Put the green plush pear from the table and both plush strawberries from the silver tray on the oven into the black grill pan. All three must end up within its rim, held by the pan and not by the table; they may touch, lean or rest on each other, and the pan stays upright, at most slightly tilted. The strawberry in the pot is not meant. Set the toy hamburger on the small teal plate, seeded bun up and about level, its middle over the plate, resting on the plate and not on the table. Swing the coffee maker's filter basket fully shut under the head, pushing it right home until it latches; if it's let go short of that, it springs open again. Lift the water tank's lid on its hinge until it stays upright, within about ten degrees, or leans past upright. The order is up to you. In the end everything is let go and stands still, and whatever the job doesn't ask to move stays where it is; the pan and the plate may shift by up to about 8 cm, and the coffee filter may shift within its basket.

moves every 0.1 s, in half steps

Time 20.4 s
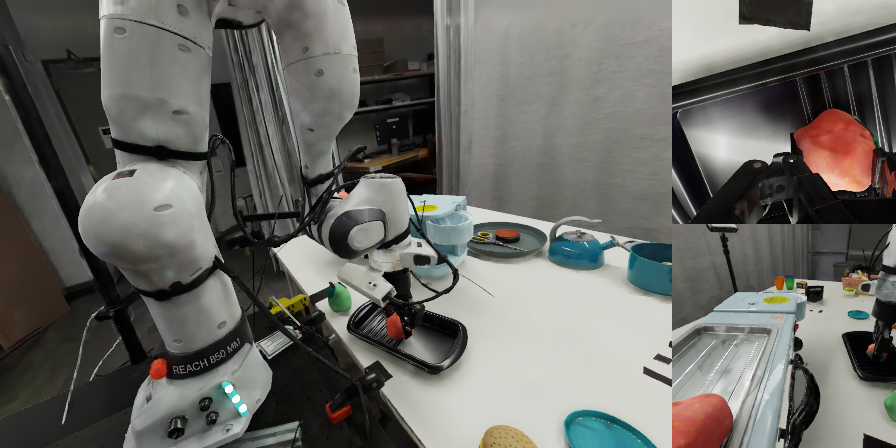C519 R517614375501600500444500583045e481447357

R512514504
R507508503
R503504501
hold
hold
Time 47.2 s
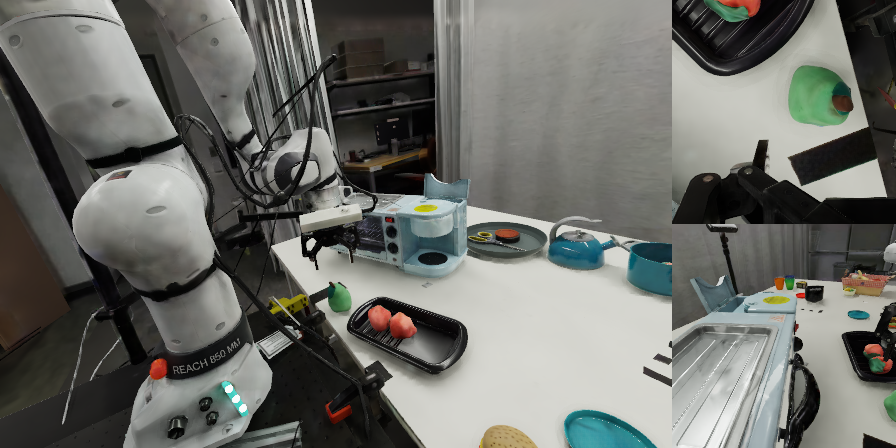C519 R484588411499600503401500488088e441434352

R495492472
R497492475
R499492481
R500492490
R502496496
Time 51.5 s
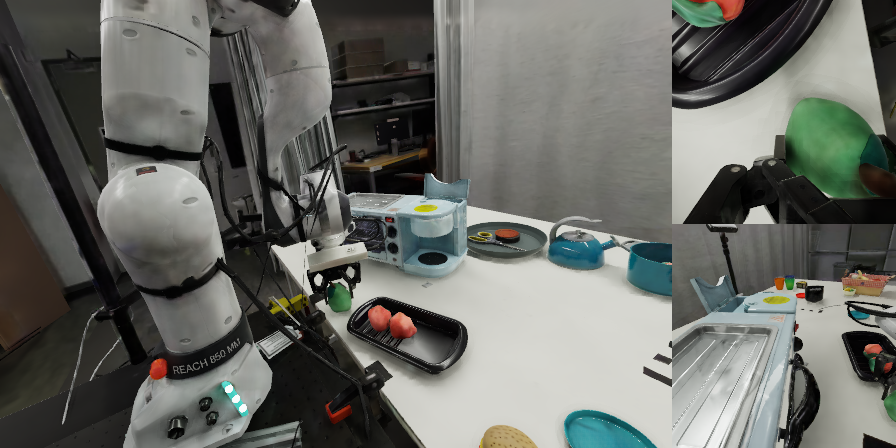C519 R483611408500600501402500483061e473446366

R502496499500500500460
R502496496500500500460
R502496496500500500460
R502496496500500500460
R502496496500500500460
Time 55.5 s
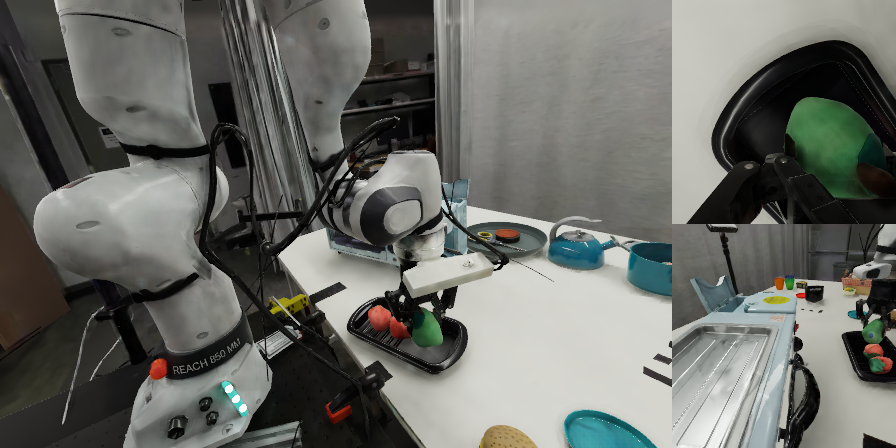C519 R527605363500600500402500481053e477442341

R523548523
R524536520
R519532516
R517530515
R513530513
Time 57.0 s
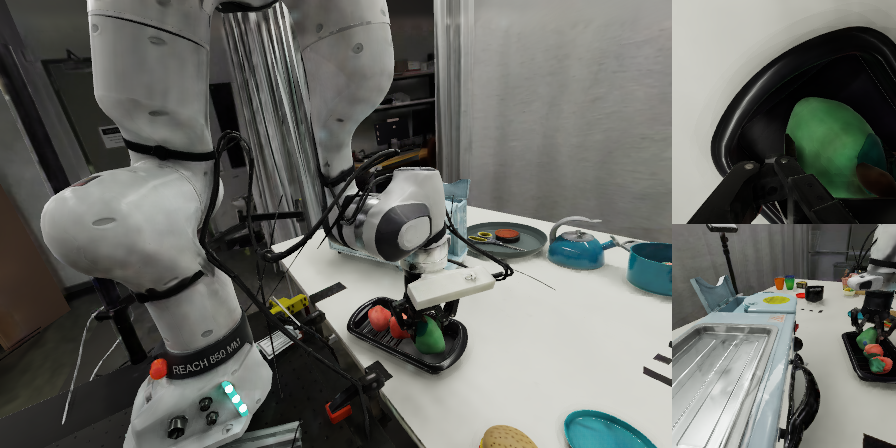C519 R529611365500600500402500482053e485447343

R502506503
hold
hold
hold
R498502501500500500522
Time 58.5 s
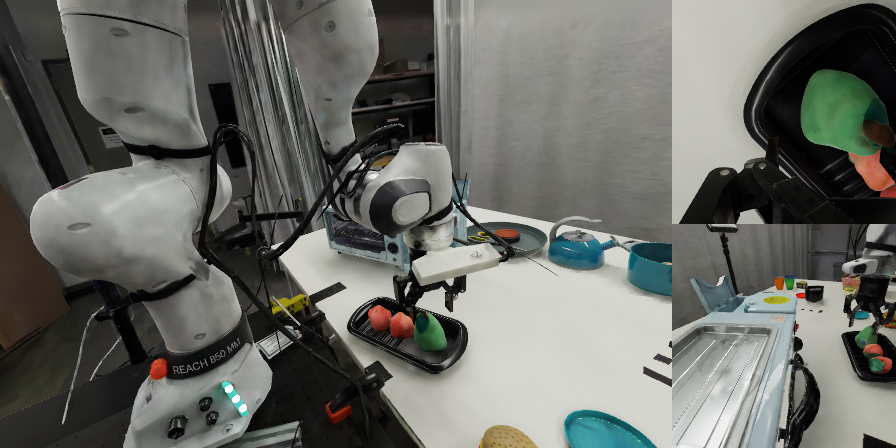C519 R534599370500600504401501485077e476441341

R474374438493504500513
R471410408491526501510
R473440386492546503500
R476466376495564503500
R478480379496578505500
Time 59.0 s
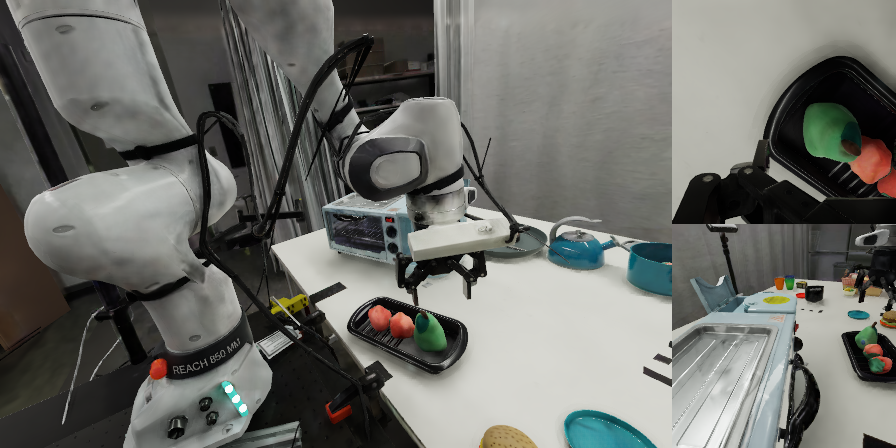C519 R535586356503600502400502509088e459435342

R480488390499586506500
R481490401499590506500
R481492409499590506500
R482494413499590506500
R482496418499590506500
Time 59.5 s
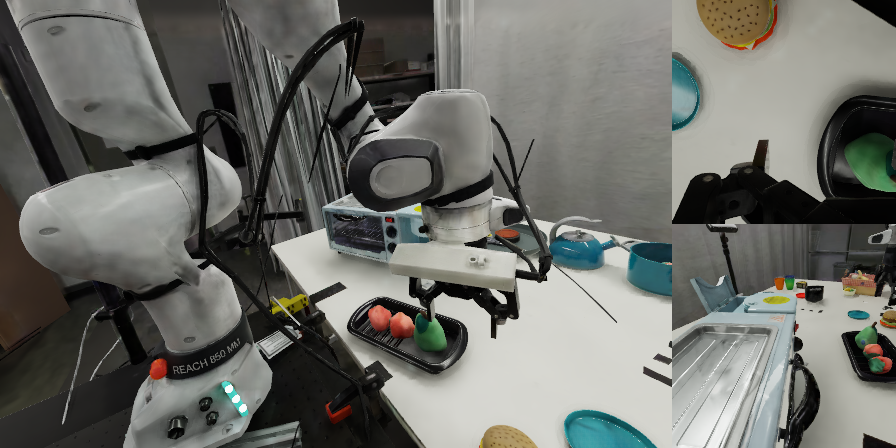C519 R537586338503600501421502561088e458435339

R485498418499590506500
R488502416499590506500
R492504414499590506500
R497508410502590506500
R501510405502590506500
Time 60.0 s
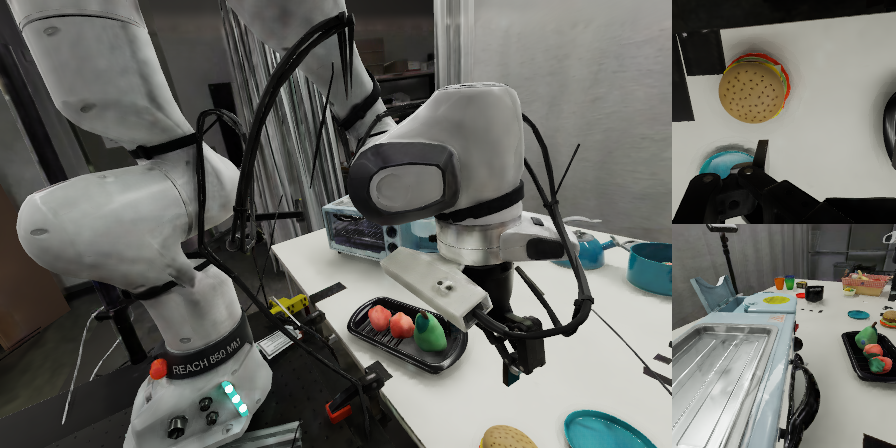C519 R537586323503600499468502595088e460435335

R503512406503580505500
R504512410503572505500
R501510431501550504500
R499508450501534504500
R495504475501518504500
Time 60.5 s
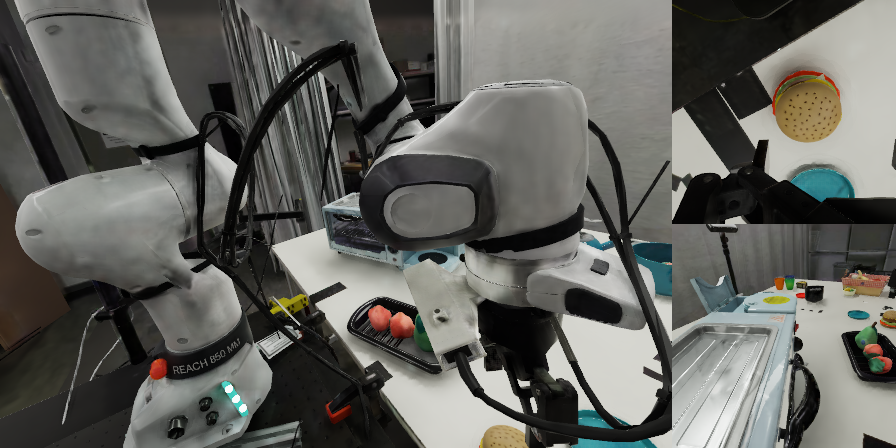C519 R539588309502600499505501600088e464436330

R493502490502510503500
R492498496
R491498497
R491496497
R491496497
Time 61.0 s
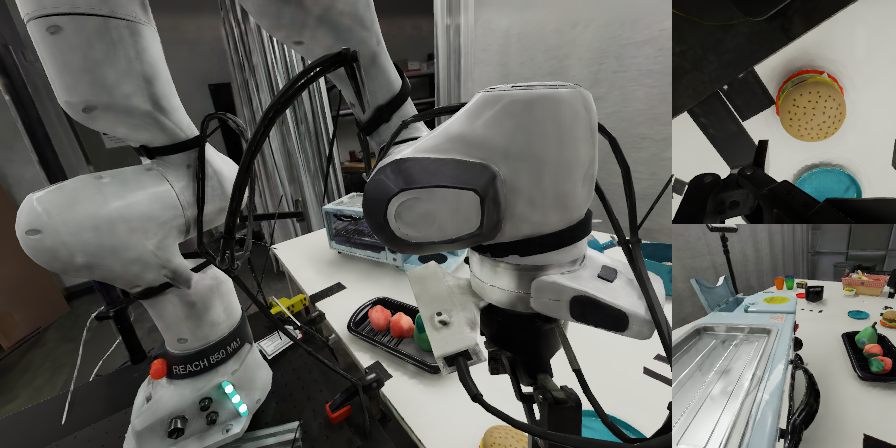C519 R539589308502600499508501600088e465437329

R492496498
R491496501
R492496503
R495496503
R498496504
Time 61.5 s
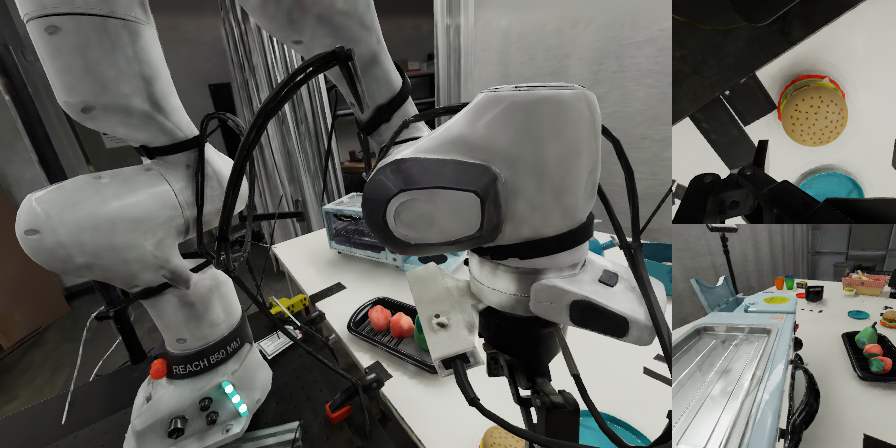C519 R538589308501600500509500600088e464437329

R499494503
R498494501
R499496498
R499496498
R499496498
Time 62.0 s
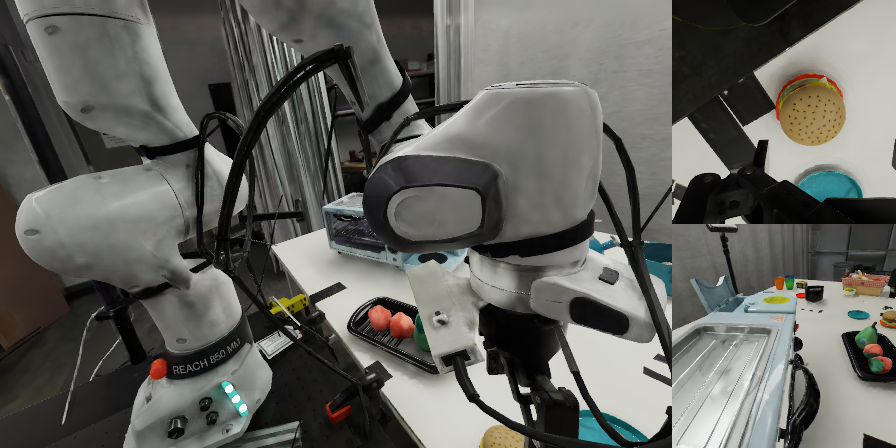C519 R538589308501600500509500600088e464437329

hold
hold
hold
hold
R497502499
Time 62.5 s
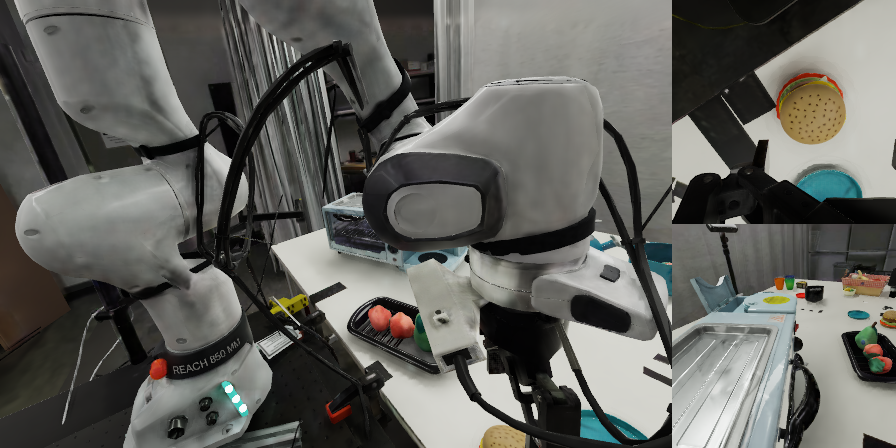C519 R538588308501600500508500600088e464437329

R497502499
R497502499
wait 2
R497512499
R497520499
R502548499
R506574498
R511602498
R513620501
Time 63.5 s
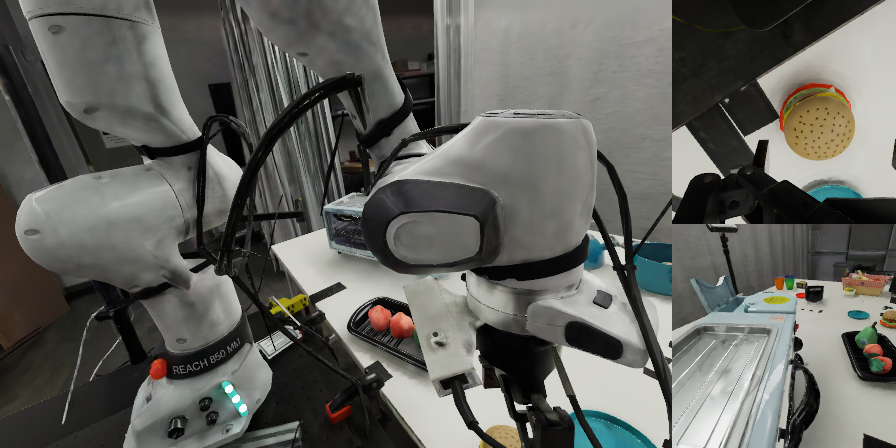C519 R536595307500600500507500600088e469439326

R516618506
R520606508
R524582507
R524562507
R525542505
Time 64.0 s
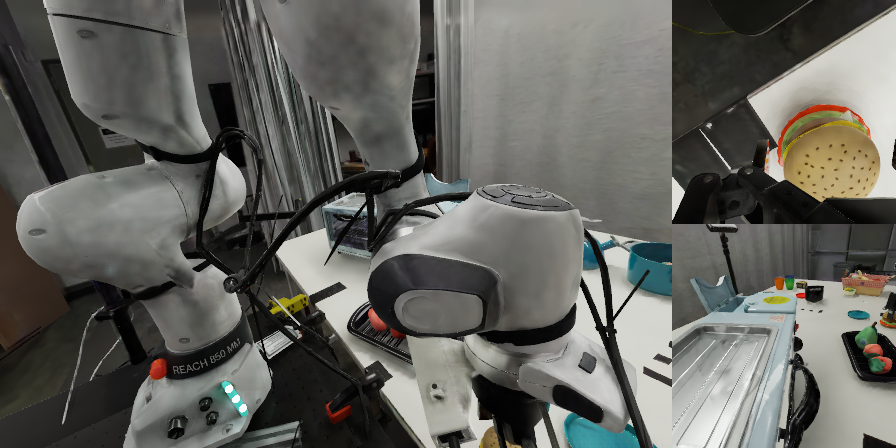C519 R535609307499600501507499600088e481446319

R525528505
R522520504
R522516504
R519514504
R519514504
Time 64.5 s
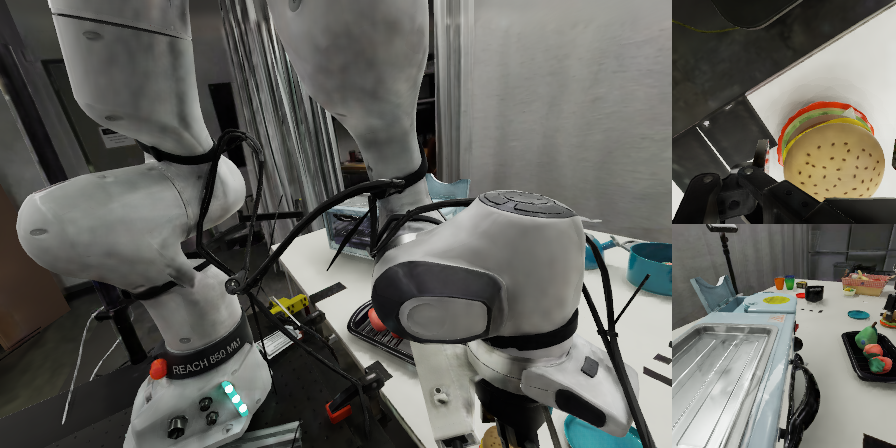C519 R536610307500600500507500600088e483447319

R515514504498502497460
R511512505499502498460
R507508503500502500460
R503504501500500500460
R501502497500500500460
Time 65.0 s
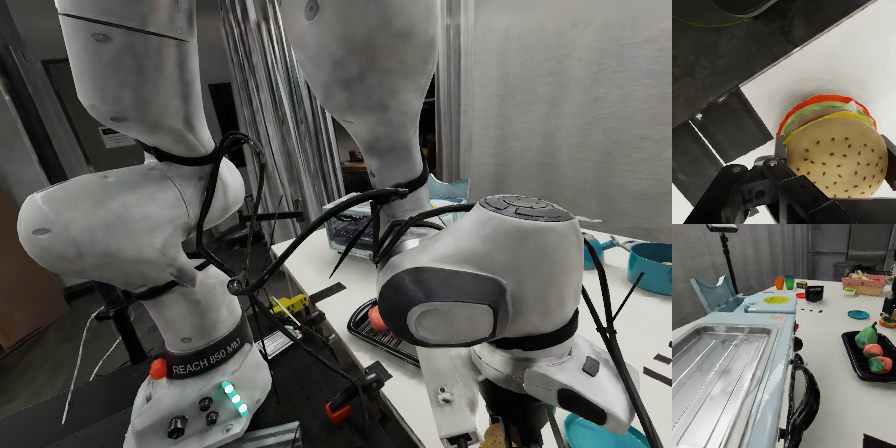C519 R538612308501600500508500600065e484449319

R497502499500500500460
R497502499500500500460
R497502499500500500460
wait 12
R497492499
R497482499
R500452500
R503422501
R521402503
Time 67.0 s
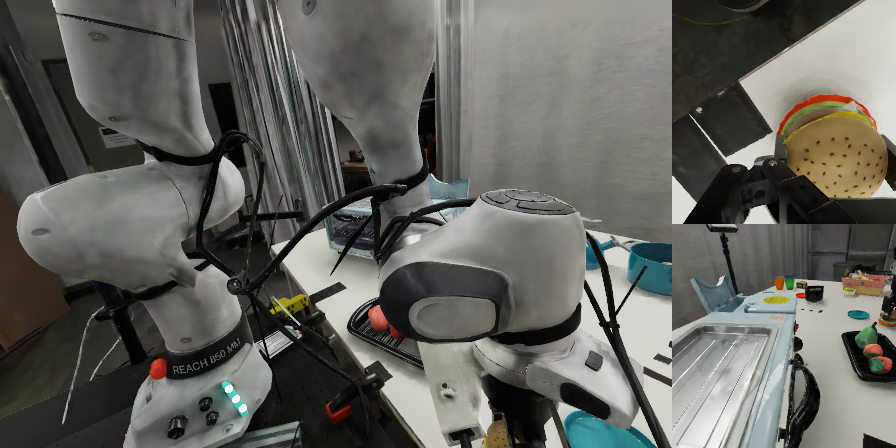C519 R540609308502600500509500600065e483448320

R534388503499502503490
R567402505499504503490
R594420510501508504490
R619442515502512503490
R634458522503514505490
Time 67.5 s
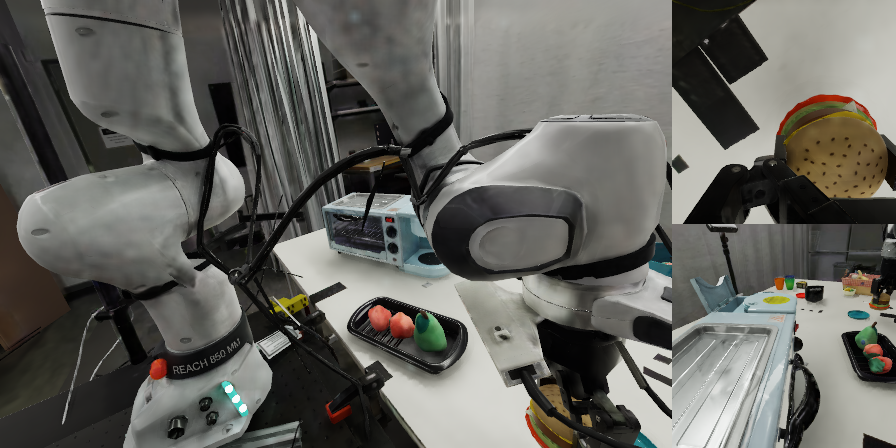C519 R556596308503600498513502599065e479445323

R625484523503514505490
R611506524505512507490
R579542516505508507490
R553566510505504507490
R527574504503502505490
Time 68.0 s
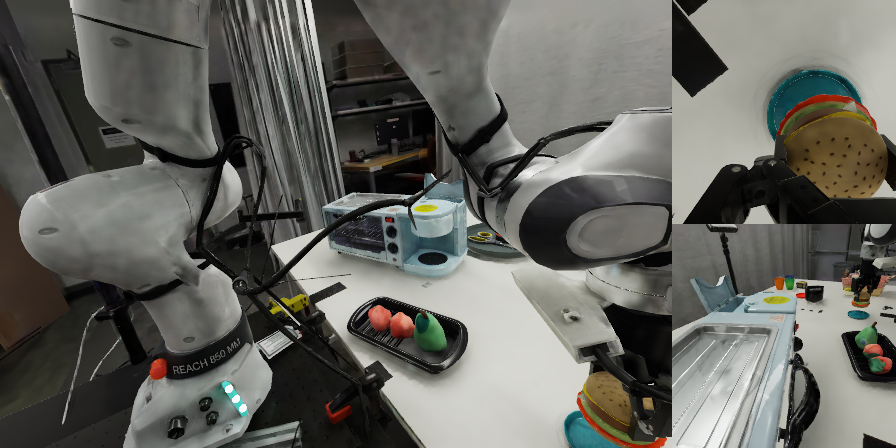C519 R572600312501600499518501598065e490452322

R514568500
R512548499
R512530499
R508512502
R502500503
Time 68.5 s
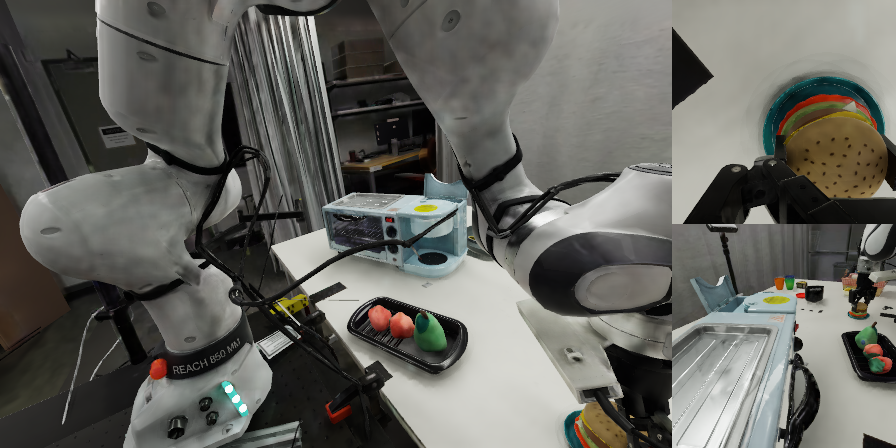C519 R573611312500600500519500598065e497459320

R502492503
R501490504
R501490504
R499490503
R499490503
R499490503
R499490503
R499490503
R498490501
R498490501
R497490499
R497490499
R496490501
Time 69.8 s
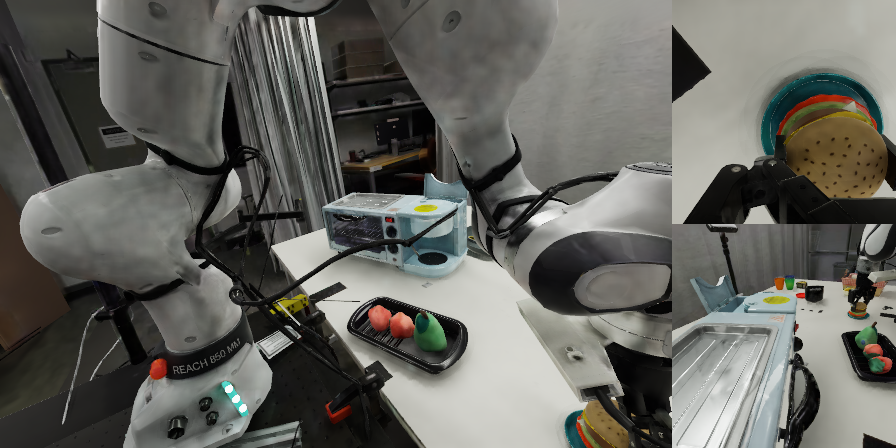C519 R574611312501600500519500598065e497459320

R496494501
R494496502
R492498503
R492500503
R494500502
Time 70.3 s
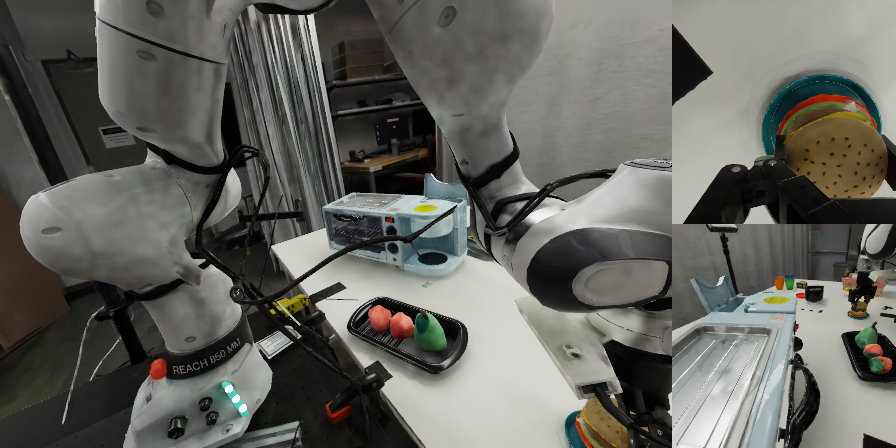C519 R573610312501600499518500598065e496458321

hold
hold
hold
hold
R501502502501500502523
R501504502501500502523
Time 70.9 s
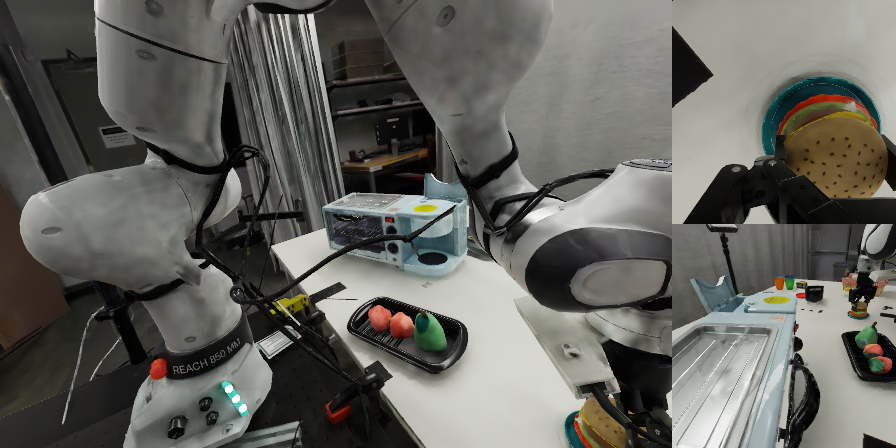C519 R573610312501600499518500598069e496458321

R501506502501500502523
R501508502501500502516
R501506502501500502507
R501504502
R501494502
R501484502
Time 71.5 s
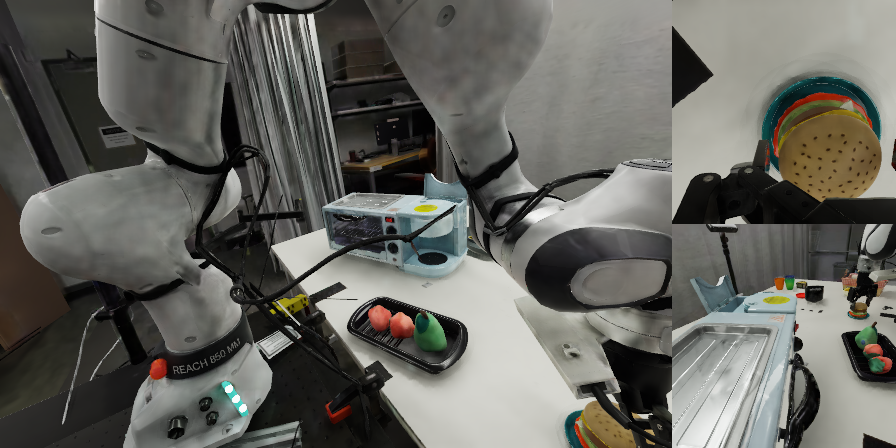C519 R573610312501600499518500598088e496458321

R501458502
R500436500
R498410501
R496394501
R491398501
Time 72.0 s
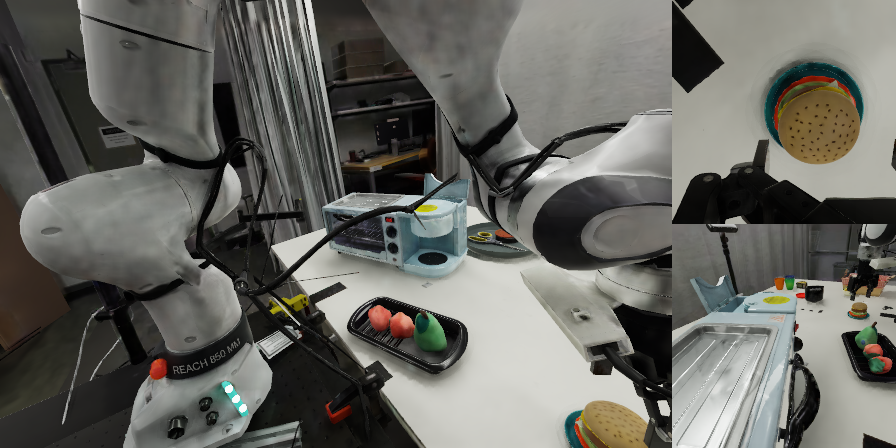C519 R575597312501600499520501598088e490452323

R488410501
R487436499
R487460499
R490482500
R493496500
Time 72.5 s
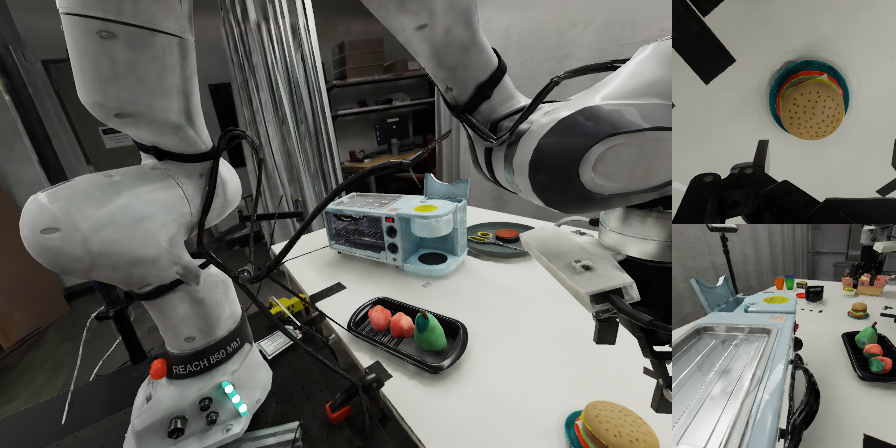C519 R574586312501600498520502598088e483446325

R494504499
R496504501
R497504499
hold
hold
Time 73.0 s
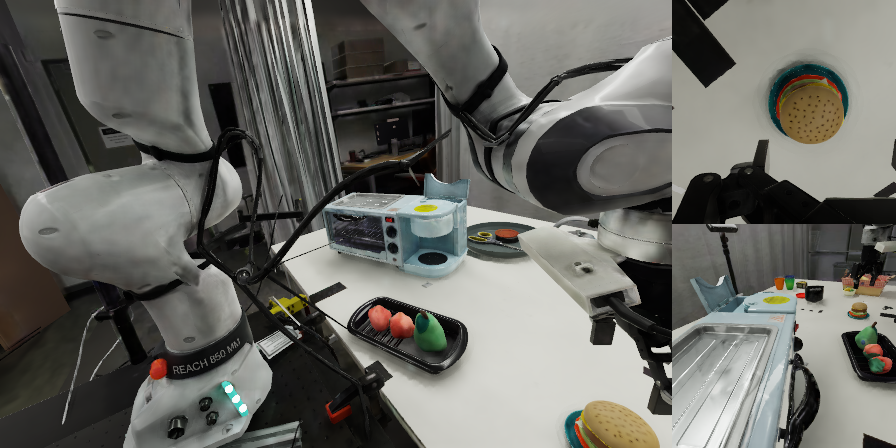C519 R573586312500600500519500598088e483446325

hold
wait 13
R504500499
R504500499
hold
hold
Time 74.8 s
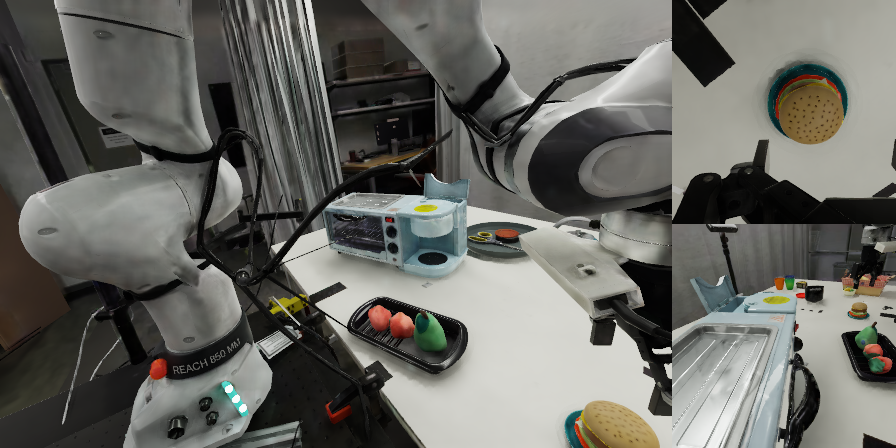C519 R573586312500600500518500598088e483446325

hold
hold
hold
hold
hold
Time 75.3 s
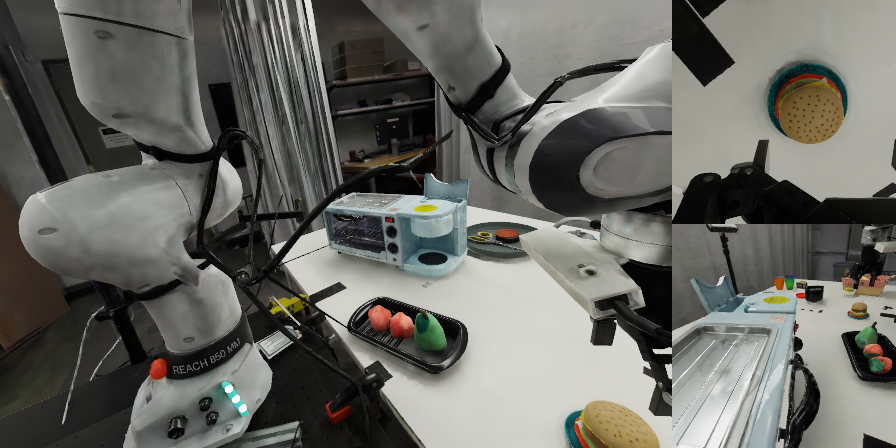C519 R573586312500600500518500598088e483446325

hold
hold
hold
hold
hold
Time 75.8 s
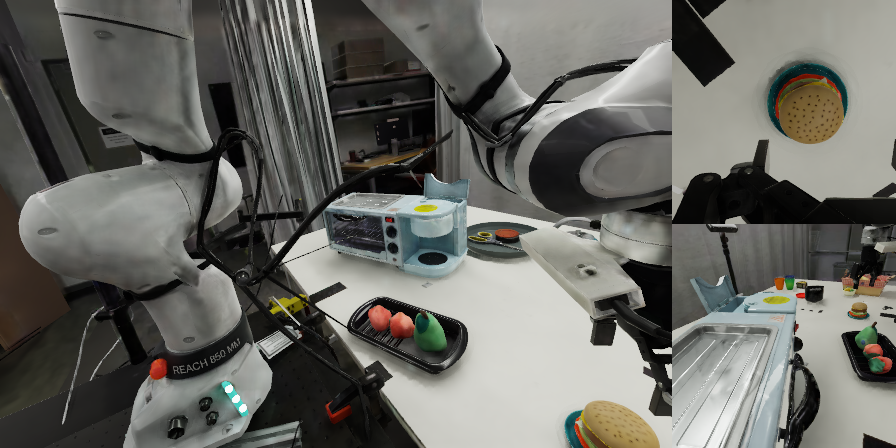C519 R573586312500600500518500598088e483446325

done
